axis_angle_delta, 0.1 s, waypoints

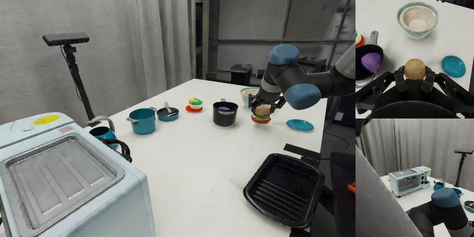R 449 -367 83, 17 -47 -86, -94 -34 0, 58. Camera 347 422 430, 50 -73 -46, -84 -54 -5

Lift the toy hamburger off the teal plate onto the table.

position: 0.0 0.1 -0.4; rotation: 0.55 -0.42 -0.72 0.3; gripper: 1.8
